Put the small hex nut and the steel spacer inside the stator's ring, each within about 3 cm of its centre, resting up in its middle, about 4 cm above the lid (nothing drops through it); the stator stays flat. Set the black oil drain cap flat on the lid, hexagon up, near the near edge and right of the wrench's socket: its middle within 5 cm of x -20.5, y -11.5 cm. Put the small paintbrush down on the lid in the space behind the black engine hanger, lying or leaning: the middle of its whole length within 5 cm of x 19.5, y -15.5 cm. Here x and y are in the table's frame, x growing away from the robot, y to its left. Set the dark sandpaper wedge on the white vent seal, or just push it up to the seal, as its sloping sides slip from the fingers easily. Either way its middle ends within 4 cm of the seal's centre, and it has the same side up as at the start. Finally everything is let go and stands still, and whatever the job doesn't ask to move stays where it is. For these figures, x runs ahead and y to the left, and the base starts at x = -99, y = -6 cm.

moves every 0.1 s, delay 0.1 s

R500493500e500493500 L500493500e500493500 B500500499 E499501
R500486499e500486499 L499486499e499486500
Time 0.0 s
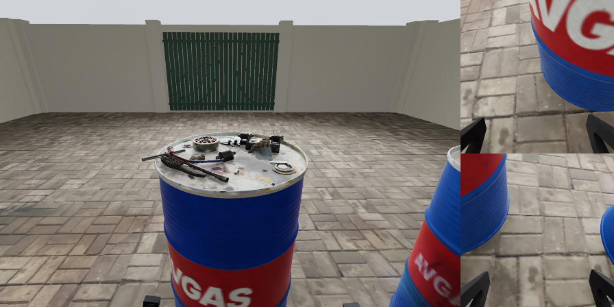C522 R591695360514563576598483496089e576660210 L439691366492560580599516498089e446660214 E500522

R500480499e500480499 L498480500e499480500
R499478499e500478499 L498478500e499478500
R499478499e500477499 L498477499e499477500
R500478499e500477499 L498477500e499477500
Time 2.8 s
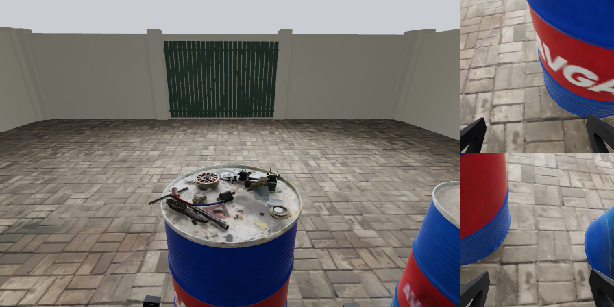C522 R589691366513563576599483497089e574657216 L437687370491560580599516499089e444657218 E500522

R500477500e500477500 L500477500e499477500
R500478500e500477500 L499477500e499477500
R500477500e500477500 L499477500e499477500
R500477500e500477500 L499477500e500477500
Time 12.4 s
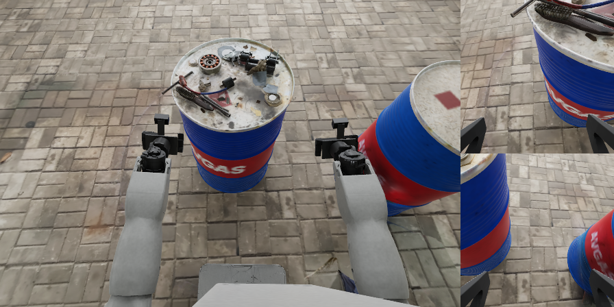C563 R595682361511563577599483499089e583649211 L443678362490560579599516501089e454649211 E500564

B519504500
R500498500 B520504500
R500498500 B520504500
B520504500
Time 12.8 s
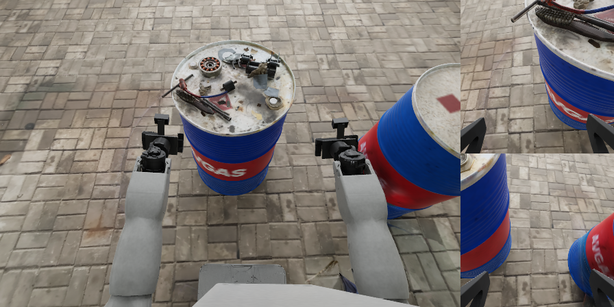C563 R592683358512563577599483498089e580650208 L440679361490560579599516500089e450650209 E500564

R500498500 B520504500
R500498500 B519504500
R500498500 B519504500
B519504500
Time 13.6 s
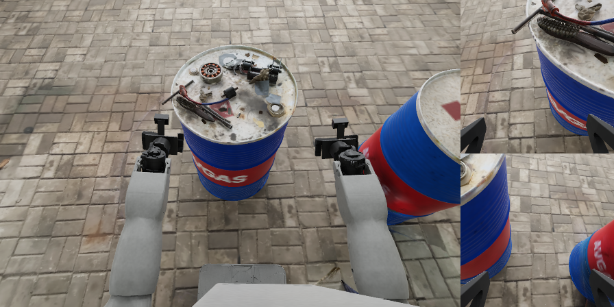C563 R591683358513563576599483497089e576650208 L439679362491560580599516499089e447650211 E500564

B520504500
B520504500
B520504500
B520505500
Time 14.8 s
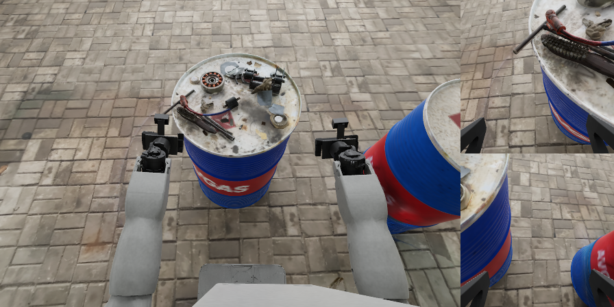C563 R594683356512563577599483498089e581649206 L442679359490560579599516500089e452649207 E500564

B520504500
B520504500
B520504500
B519504500
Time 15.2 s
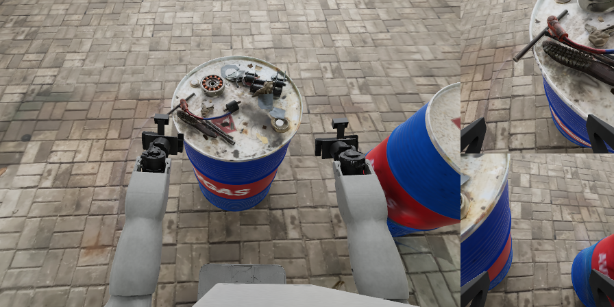C563 R592682360512563577599483499089e580649210 L440678362490560579599516500089e450649210 E500564

B519504500
B519504500
B519504500
B519504500
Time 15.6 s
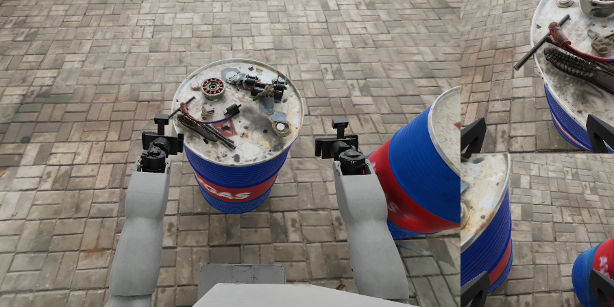C563 R590681357511563577599483499089e579647207 L438677359490560579599516501089e449647207 E500564

B519504500
B519504500
B519504500
B520504500
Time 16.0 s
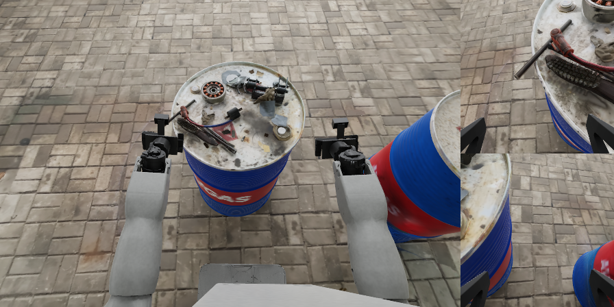C563 R591684358512563577599483498089e578650208 L440680361491560579599516500089e449650209 E500564

B520504500
B520505500
B519505500
B519505500
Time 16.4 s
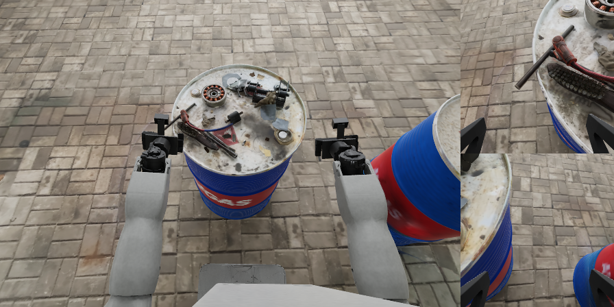C564 R590689358512563576599483498089e577655208 L438684362491560579599516500089e447655210 E500564

B519504500
B519504500
B519504500
B520504500
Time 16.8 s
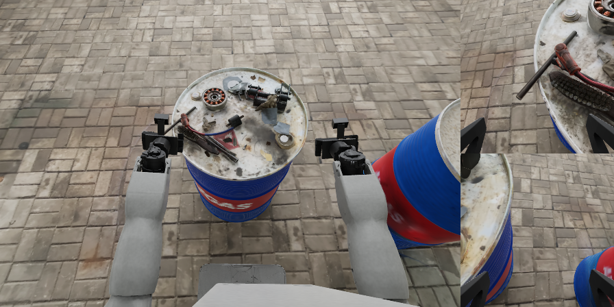C563 R591684359513563576599483498089e577651209 L439680363491560580599516499089e448651211 E500564

B520504500
B520504500
B519504500
B519504500
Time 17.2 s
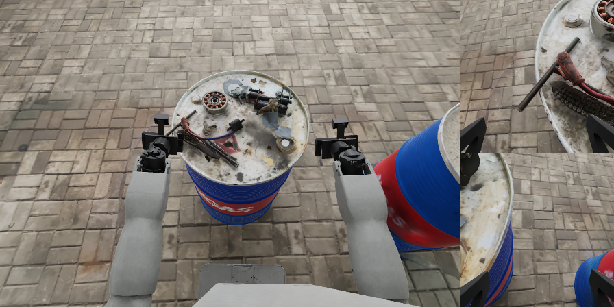C563 R592682359513563576599483497089e578648209 L440678363491560580599516499089e448648211 E500564

B519504500
B519504500
B519504500
B519504500
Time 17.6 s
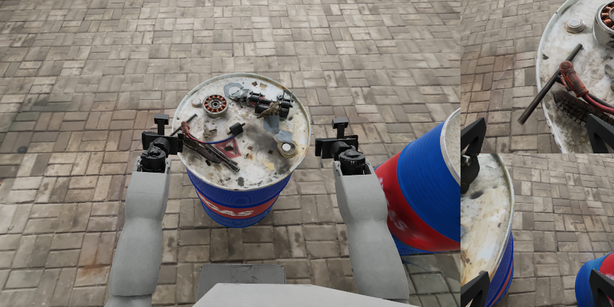C563 R593682365511563577599483499089e583649215 L441678366489560579599516501089e453649214 E500564

B519504500
B520504500
B520504500
B520504500
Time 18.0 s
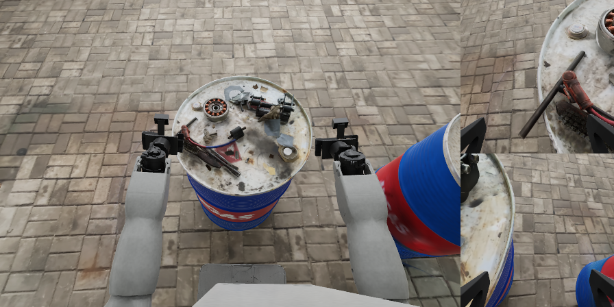C563 R592683357513563576599483497089e578649207 L440679361491560580599516499089e448649209 E500564

B519504500
B519504500
B519504500
B519504500
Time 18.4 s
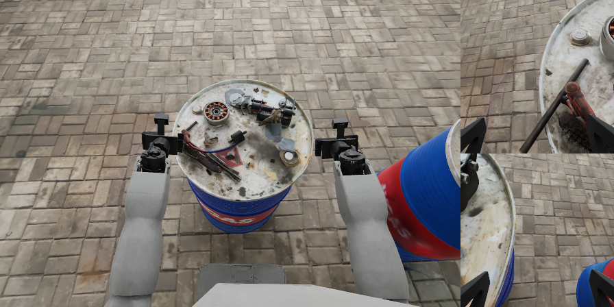C564 R590684361511563577599483499089e578650211 L438679362490560579599516501089e449650211 E500564

B520504500
B520505500
B520505500
B519504500
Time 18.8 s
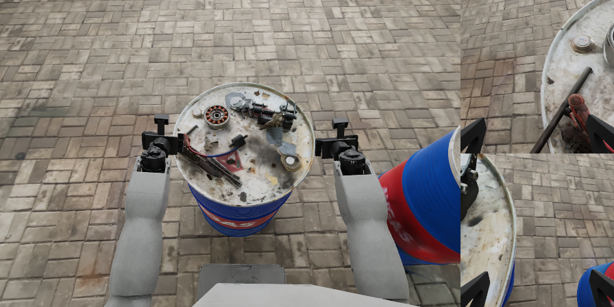C564 R591684357513563576599483498089e577651207 L439680361491560579599516499089e448651209 E500564

B519504500
B519504500
B519504500
B519504500
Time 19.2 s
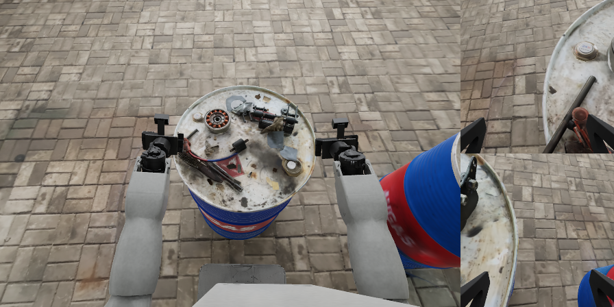C563 R587682359513563576599483498089e574648209 L435678362491560579599516499089e444648211 E500564

B519504500
B519504500
B520504500
B520504500
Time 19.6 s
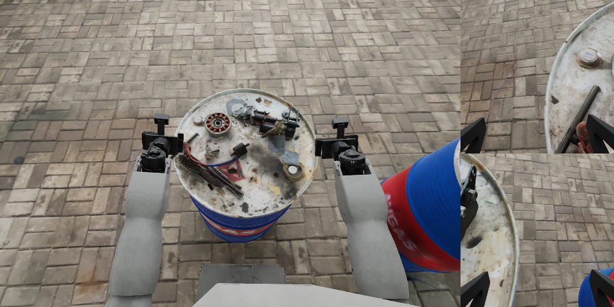C563 R591689361512563577599483499089e579655210 L439685362490560579599516501089e450655210 E500564

B520504500
B520504500
B519504500
B519505500
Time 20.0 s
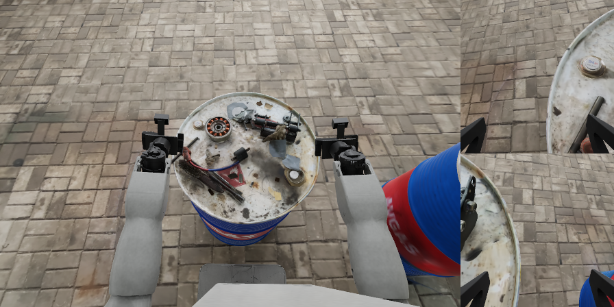C563 R595682354513563576599483498089e582648204 L443678357491560579599516499089e452648205 E500564

B519505500
B519504500
B519504500
B519504500
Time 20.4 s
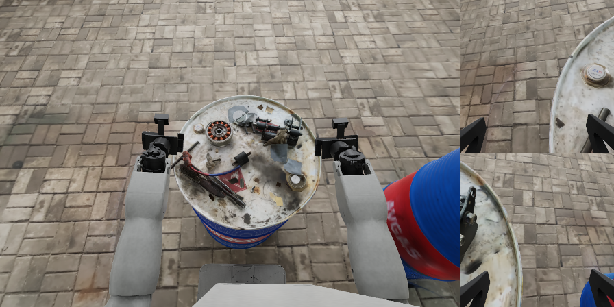C564 R591681357511563577599483499089e580648207 L439677358490560579599516501089e450647206 E500564

B519504500
B520504500
B520504500
B520504500
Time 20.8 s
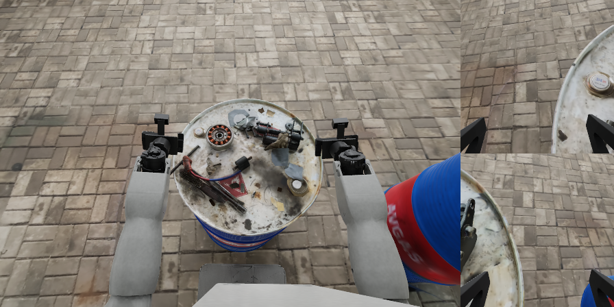C563 R589683360512563577599483499089e577650210 L437679362490560579599516500089e448650211 E500564

B520504500
B519504500
B519504500
B519504500
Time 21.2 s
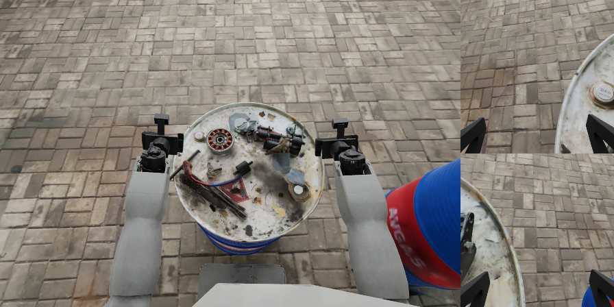C563 R594684362512563576599483498089e581650212 L442680365491560579599516500089e451650213 E500564

B519504500
B519504500
B515504500
B510503500
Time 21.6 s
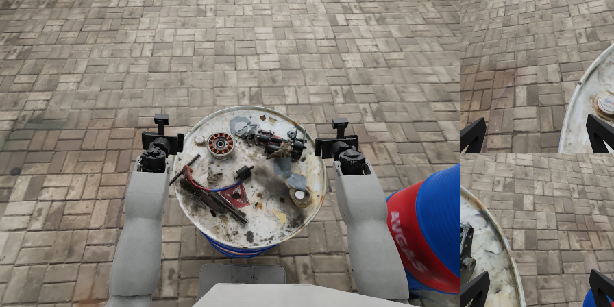C563 R590682362513563576599483497089e576648211 L438678366491560580599516499089e447648213 E500564

B505502500
L500498500
hold
hold
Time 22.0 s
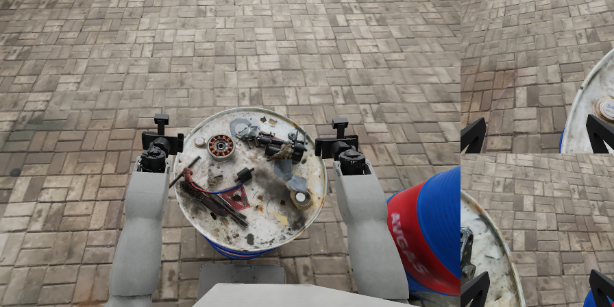C564 R594685353514563576599483496089e578652203 L442681358492560580599516498089e448651205 E500564

L513499491499504500500
L525500483497507500500
L540502471494514501492
L545504464492519502492
L543502463491524503489
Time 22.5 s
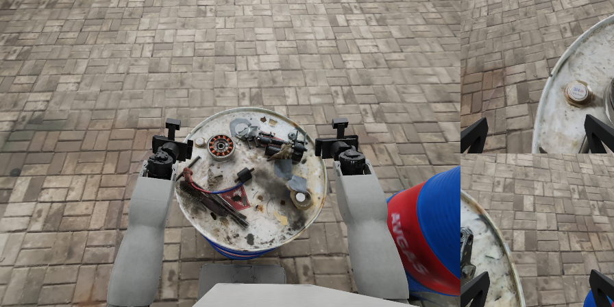C564 R594685353514563576599483496089e578652203 L458682349507565576597514478081e442650201 E500564

L539502465491525504493
L535500468491527506489
L535498470491529507493
L536498471491531508490
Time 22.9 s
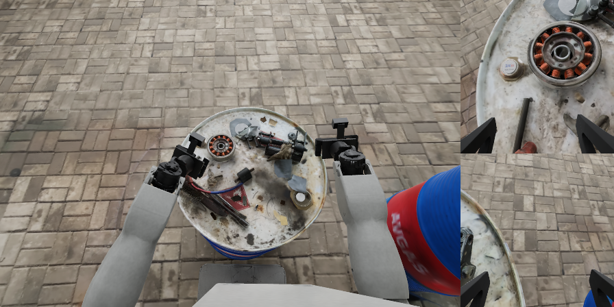C564 R594685353514563576599483496089e578652203 L476685334529575559581513444067e424645200 E500564

L537496472492533509494e443474537
L537496472492535511490e447472546
L536496472492536512494e455472554
L534495475493536513490e465473560
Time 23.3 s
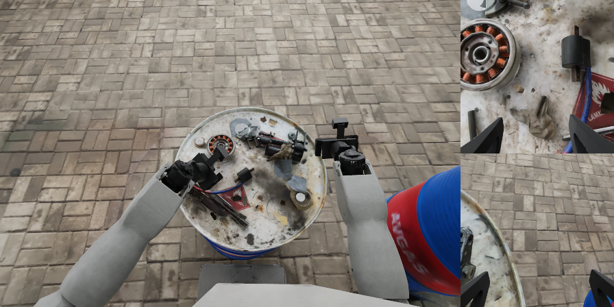C564 R594685353514563576599483496089e578652203 L491686321541584535549511414055e409638212 E500564

L536494476494537513494e475474565
L540495474495539515490e486476568
L546497469495542516494e496478573
L550497466497545518490e506480576
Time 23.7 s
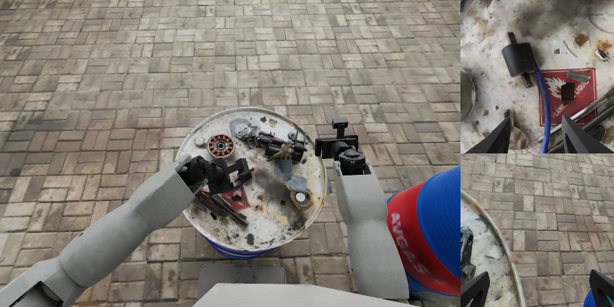C564 R594685353514563576599483496089e578652203 L503686312540590515516510402042e403633228 E500564

L553498463498548520494e517482580
L558498460499550521495e528484581
L563498458501552522500e540487582
L568497455503553523500e552490580
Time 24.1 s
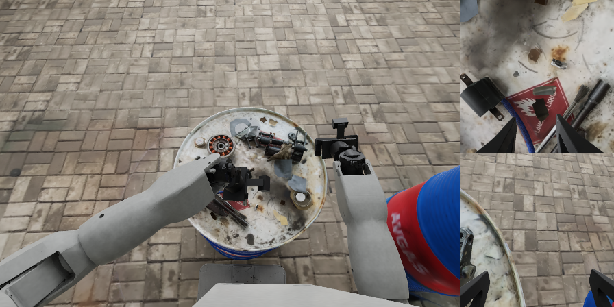C564 R594685353514563576599483496089e578652203 L515687301530595500479507402034e408631244 E500564

L571497454505553523500e562491578
L575499453507550521500e572493572
L578501453508547519500e580494565
L575510457508539515500e580498550
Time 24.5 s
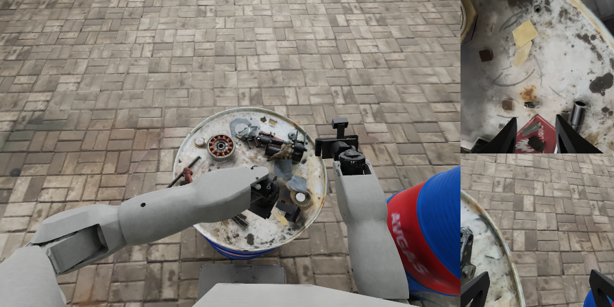C564 R594685353514563576599483496089e578652203 L533689286511599494438502421034e423630259 E500564

R500498500 L570520461508531512500e578502534
L553530471506521508500e561507515
L538536478504513505500e545510500
L521530488502506502500e525509492
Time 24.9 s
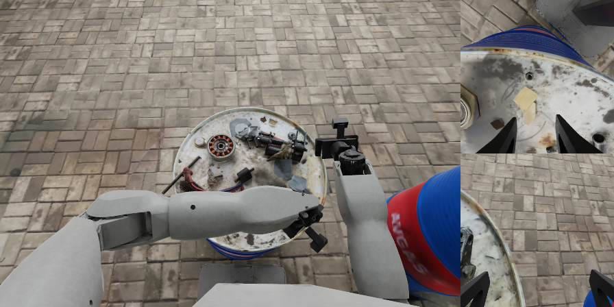C564 R594685353514563576599483496089e578652203 L551699276500600500419500441034e440632266 E500564

L506521496
L497511502
L497503503
hold
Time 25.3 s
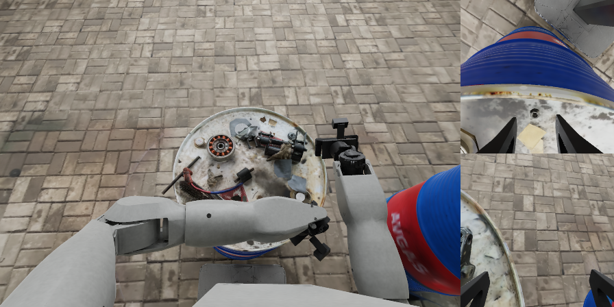C564 R594685353514563576599483496089e578652203 L552705275499600500419499441034e446634264 E500564

hold
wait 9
L499503502
L497507503
L497508502
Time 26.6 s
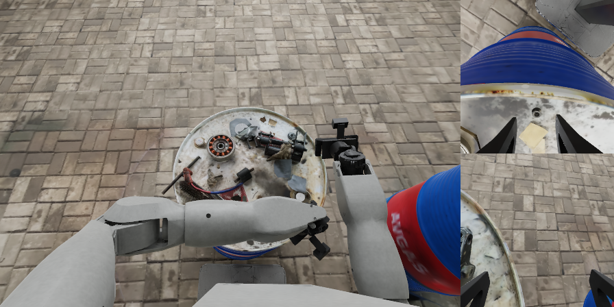C564 R594685353514563576599483496089e578652203 L552706275501600500419501442034e445635264 E500564

R501498500 L496509502
L498508501
L499506500e501504492
L500504499e502504491
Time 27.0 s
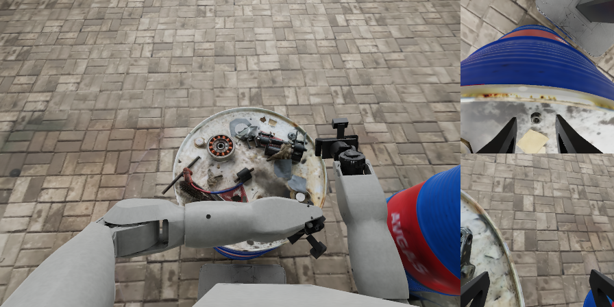C564 R594685353514563576599483496089e578652203 L551709277500600501419501442034e445635262 E500564

L500505497
L499504497
L499502499
L500500500499500500466
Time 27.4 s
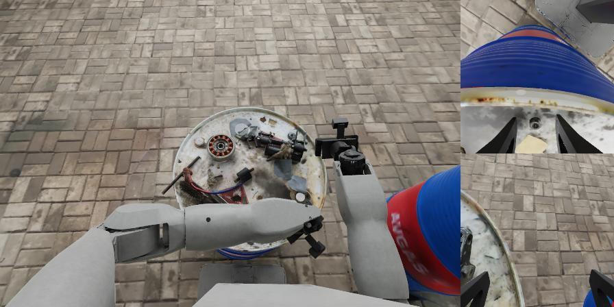C564 R594685353514563576599483496089e578652203 L551710276500600500419500441034e445637261 E500564

L500500500499500500466
L501500500500500500481
L499500498500499501492
L499496499500499500492
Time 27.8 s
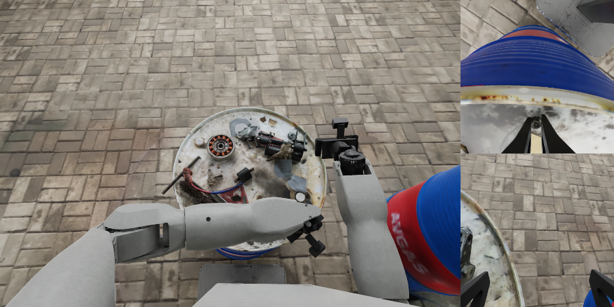C564 R594685353514563576599483496089e578652203 L551710277501600500419501441009e445637261 E500564

L499492500499500500492
L500486501
L501481502
L501485504
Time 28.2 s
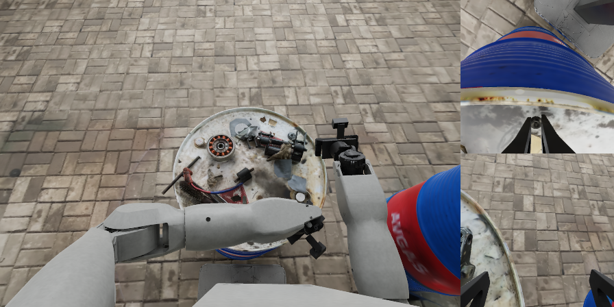C564 R594685353514563576599483496089e578652203 L551708275500600499419499442009e445636261 E500564

L500491504
L499495503
L499496503
L500496502
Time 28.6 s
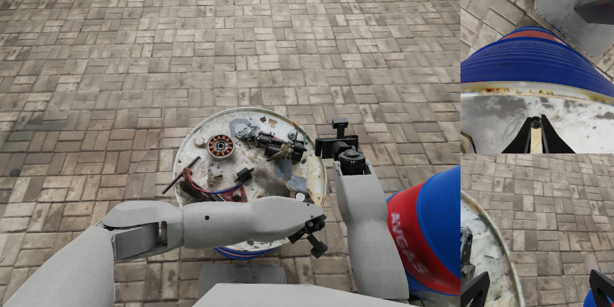C564 R594685353514563576599483496089e578652203 L551706276500600499419500442009e445636262 E500564

L500496502
L500496502
L500496502
L500497501
hold
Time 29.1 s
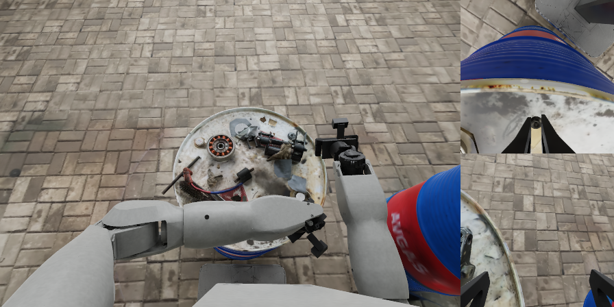C564 R594685353514563576599483496089e578652203 L551706277500600500419500441009e444635262 E500564

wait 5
L497483504
L493466509
L481461530
L469465547
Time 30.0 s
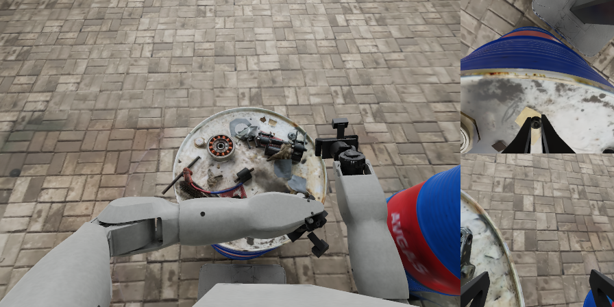C564 R594685353514563576599483496089e578652203 L549696279501600498419500442009e440632266 E500564

L456480557e464471523
L450490559e464471519
L450494562
L451496562
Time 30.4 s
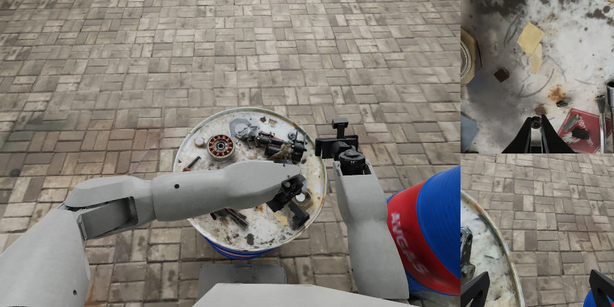C564 R594685353514563576599483496089e578652203 L532690302501600499419500442009e429623273 E500564

L452498559
L452497559
L452497559
L452496560
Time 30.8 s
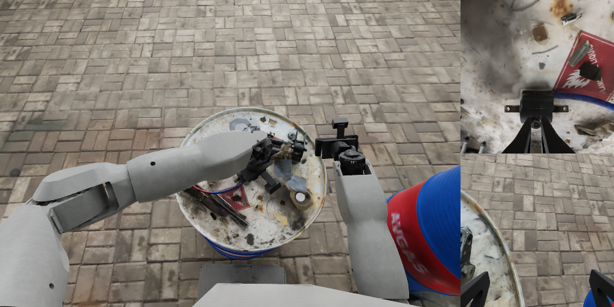C564 R594685353514563576599483496089e578652203 L515690325501600499419500442009e420616276 E500564

L454497558
L456498556
L463501548
L469503540
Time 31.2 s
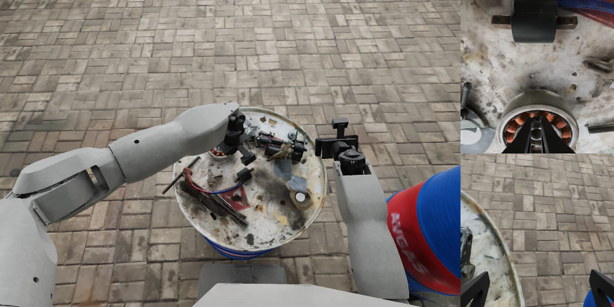C564 R594685353514563576599483496089e578652203 L498690347500600499419500441009e417611279 E500564

L482510523
L492516511
L500518502
L504517498
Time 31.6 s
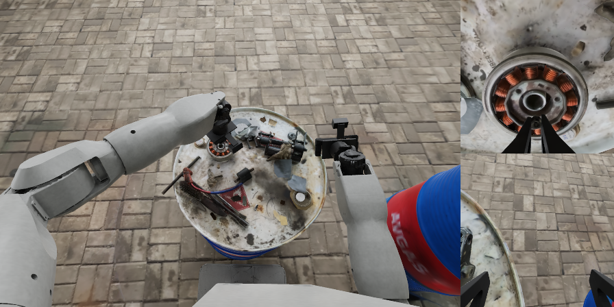C564 R594685353514563576599483496089e578652203 L492694355500600500420500440009e418610281 E500564

L503514497
L501511499
L501506499501501500514
L501502499501501500514
